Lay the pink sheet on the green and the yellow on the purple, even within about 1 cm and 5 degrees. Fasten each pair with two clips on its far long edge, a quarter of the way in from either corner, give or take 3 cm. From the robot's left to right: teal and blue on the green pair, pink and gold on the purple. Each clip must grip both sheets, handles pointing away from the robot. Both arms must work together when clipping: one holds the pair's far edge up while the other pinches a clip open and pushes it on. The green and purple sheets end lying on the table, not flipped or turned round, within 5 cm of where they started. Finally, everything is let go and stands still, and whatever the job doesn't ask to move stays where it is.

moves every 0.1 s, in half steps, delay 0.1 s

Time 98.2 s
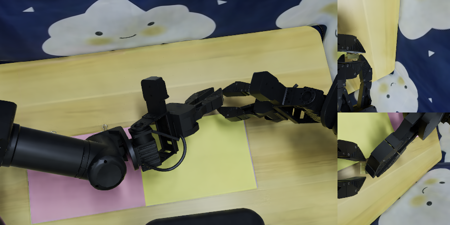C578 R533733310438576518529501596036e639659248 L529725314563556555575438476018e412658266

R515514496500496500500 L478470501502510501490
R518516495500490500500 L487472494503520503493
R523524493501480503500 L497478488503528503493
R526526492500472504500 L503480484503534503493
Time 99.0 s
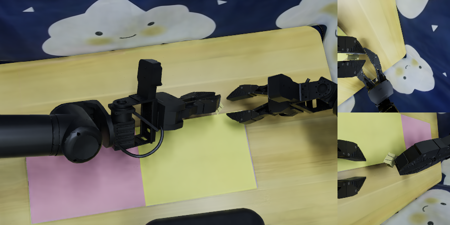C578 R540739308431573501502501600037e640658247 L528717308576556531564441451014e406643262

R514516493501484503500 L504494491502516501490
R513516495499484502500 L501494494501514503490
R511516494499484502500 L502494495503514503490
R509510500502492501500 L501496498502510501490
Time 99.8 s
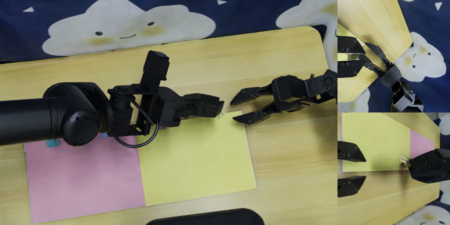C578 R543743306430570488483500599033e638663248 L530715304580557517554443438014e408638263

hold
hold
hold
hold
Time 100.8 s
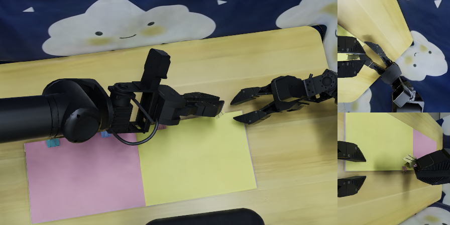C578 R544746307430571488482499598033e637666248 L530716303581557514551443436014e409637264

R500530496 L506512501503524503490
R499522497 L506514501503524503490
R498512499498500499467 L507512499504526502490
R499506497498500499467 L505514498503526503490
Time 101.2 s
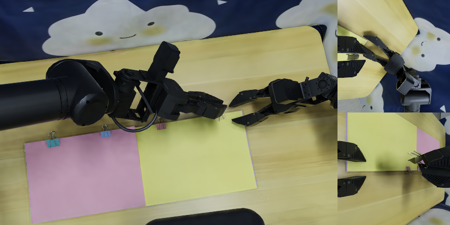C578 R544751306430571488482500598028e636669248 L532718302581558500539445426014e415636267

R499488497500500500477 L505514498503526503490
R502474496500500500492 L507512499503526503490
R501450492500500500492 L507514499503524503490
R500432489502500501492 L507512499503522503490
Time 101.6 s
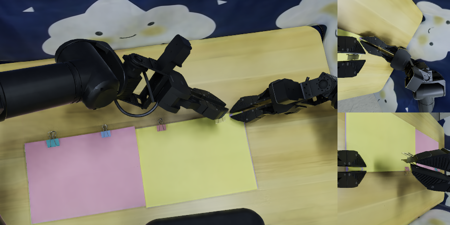C578 R544748305430571487482501598008e637667248 L533720301579560485524447419014e422635271

R501452494 L503508499501512503490
R504458486 L502506501502506501490
R503452477 L501506498500508500490
R503456477 L503504497500506500490
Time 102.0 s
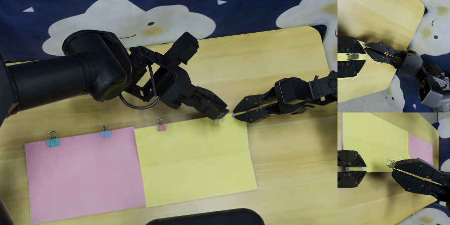C578 R544738303430570487482500598008e640658246 L533722301576561479518449416014e426635273

R503470477
R503476477 Le496512500
R503478479 Le494512499
R502482481 L502496501
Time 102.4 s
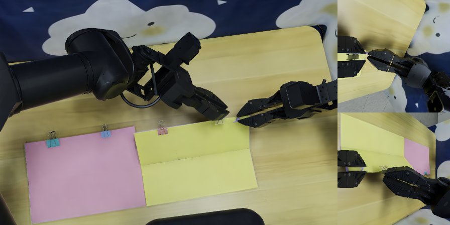C578 R545732299430571487482500598008e642650244 L534722300576561477516449416014e427636274

R502486486
R500490489
R500492489
R499490487
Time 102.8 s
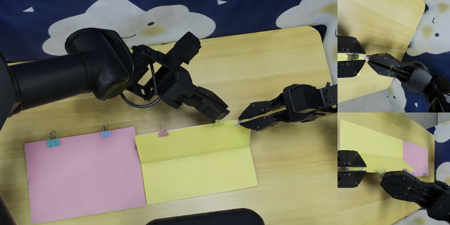C578 R546729296430571488482500598008e643646243 L534722301576561478516449416014e427637274

R500490485
R499492487
R500496491
R498500495
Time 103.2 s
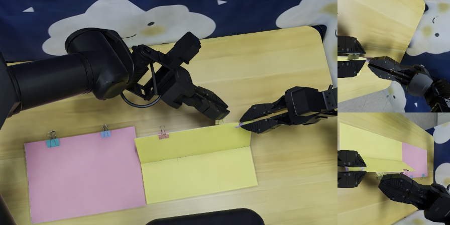C578 R546727295430571488482499598008e643643242 L534722301576561477516449416014e427637274

R498500495
R498500495
hold
hold
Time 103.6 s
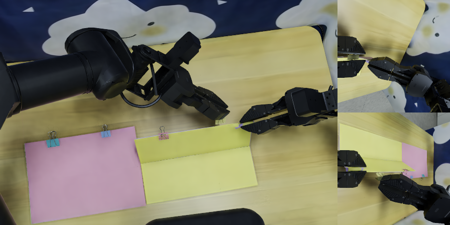C578 R546727294430571488482500598008e643642242 L534722301576561477516449416014e427637274

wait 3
L502504495
L502508490
L503508488
L502510490
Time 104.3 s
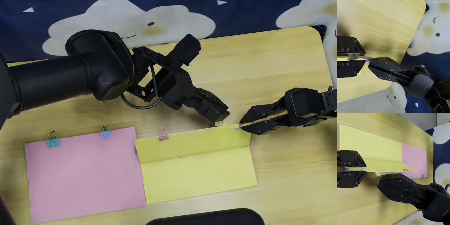C578 R546727294430571487482500598008e643642242 L534723300576561478516449416014e426637274

L501512492
L501510494
L501510494
L501512492
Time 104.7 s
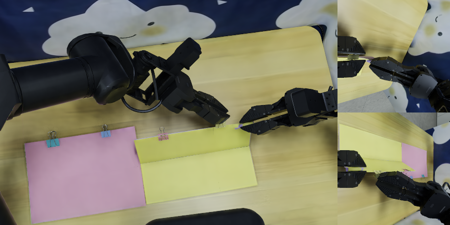C578 R546727294430571487482500598008e643642242 L534725299576561478516449416014e426639274

L501512492
L501510492
L501512492
L501510492e494518499
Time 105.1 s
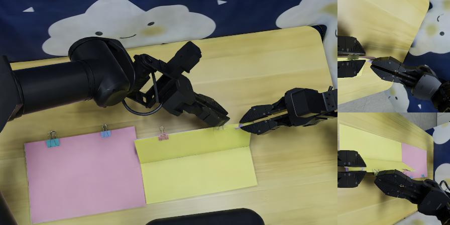C578 R546727294430571487482500598008e643642242 L534727297576561478516449415014e426640274

L501510492e494518499
L504510491
L502510490
L500500500
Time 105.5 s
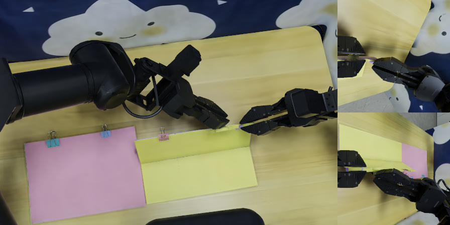C578 R546728294430571487482500598008e643642242 L535729297576561478516449415014e425642274

L500500500
hold
hold
hold
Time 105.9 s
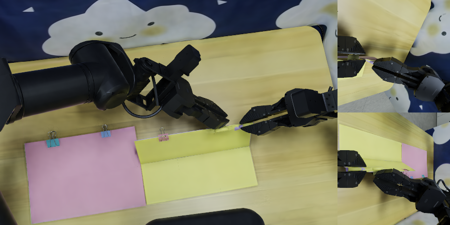C578 R546727294430571487482500598008e643642242 L534729297576561478516449416014e425643274

L501500498500500500527
L501500498500500500527
L501498498500500500522
R504502506 L504494495499500497509
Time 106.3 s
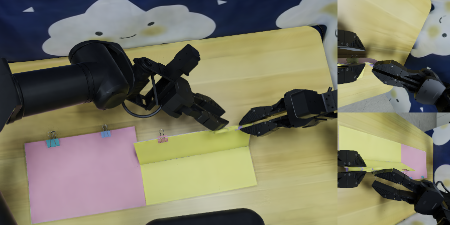C578 R545727293430570486481500598008e643642242 L534729298576562479517450415033e425642274

R503502508 L503486497
R505502509 L504478502
R504502506 L492460512
L481448522
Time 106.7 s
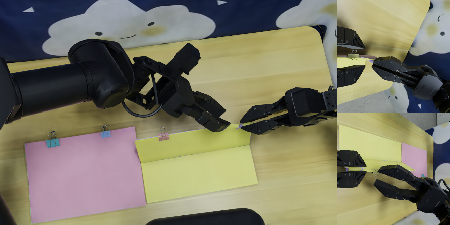C578 R546727294430571488482500598008e643643242 L534726297576560477516448416039e424641273

R497510507 L471438522
R495518517 L464436512
R496512514 L476460509
R494524524 L486476507
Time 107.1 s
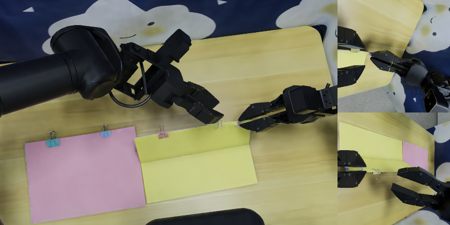C578 R545729296430571488482500598008e642647243 L529715300576561478516449416039e420634270

R492544538 L486480502
R489556539 L471460507
R492556534 L462444507
R495534515 L474460510
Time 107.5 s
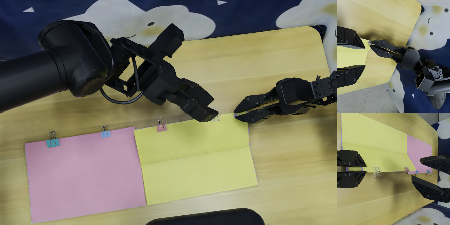C578 R544738303430571488482499598009e640658246 L524709300576560477516448416039e417630268

R497532507 L474460508
R499542508 L463450503
R498534504 L474460510
R498522499 L486476507
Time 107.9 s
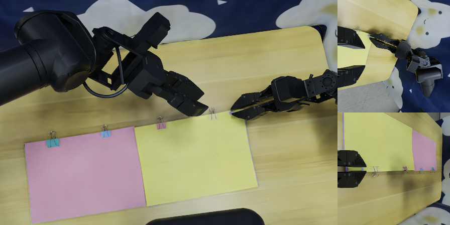C578 R543746306430571488482499598009e637665248 L518699301577561478516449415039e413625263

R498522499 L486480502
R499516497496500500517 L489484506
R500506496496500500517 L496494505
R500502496498500499514
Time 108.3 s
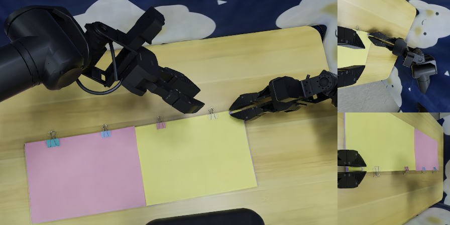C578 R543748307430570487482500598015e636668248 L516697301576561478516449416039e412623262

R500500496500500500506
R502488496 L498498504
R506478496 L498498504
R513458501
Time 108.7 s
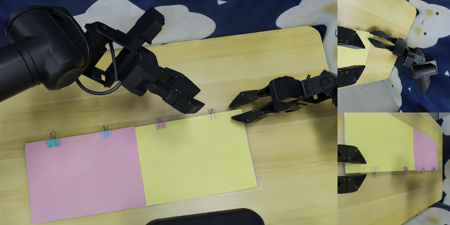C578 R543747306430570487483500598024e637666248 L516697301576561478516449416039e412623262

R514444504
R511454505
R510464502
R509466500
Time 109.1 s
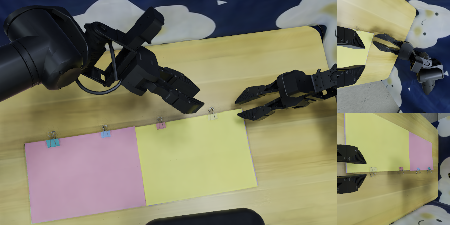C578 R546738307430570487483501598024e639660247 L516696301577561478516449416039e412623262

R508468501
R506474501
R506480501
R504484502
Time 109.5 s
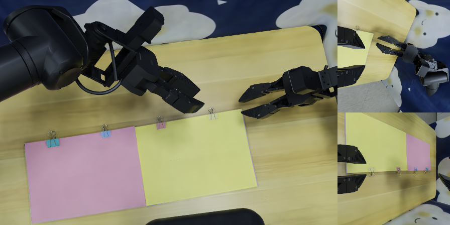C578 R547733307430570487483501598024e640656247 L516696301577561478516449416039e412623262

R504484502
R504484500
R504484500
R503484499
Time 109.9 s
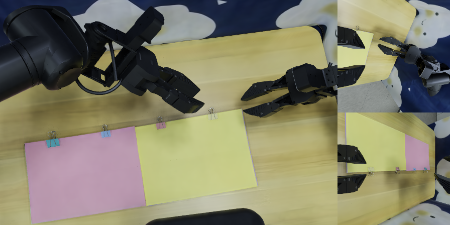C578 R548730307430570487483501598024e641654246 L516696301577561478516449416039e412623262

R502490501
R500496500
hold
hold
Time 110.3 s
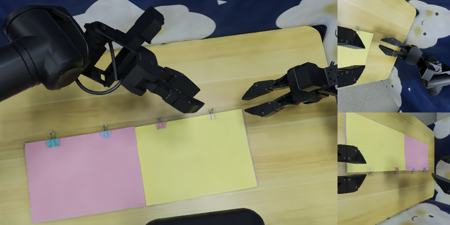C578 R548729307430570487483501598024e641653246 L516696301577561478516449416039e412623262

hold
hold
hold
hold
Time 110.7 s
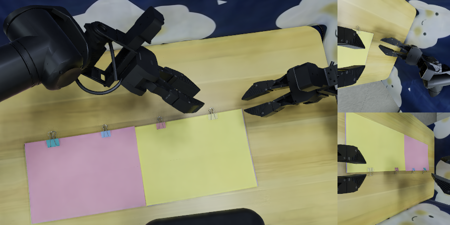C578 R548729307430570487482500598024e641653246 L516696301577561478516449416039e412623262

hold
hold
hold
hold
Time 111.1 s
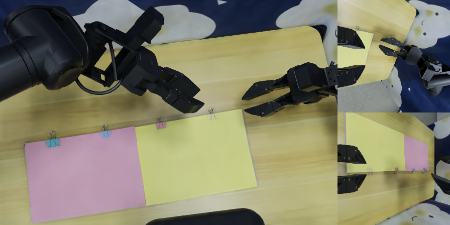C578 R548729307430570487482500598024e641653246 L516696301577561478516449416039e412623262

hold
hold
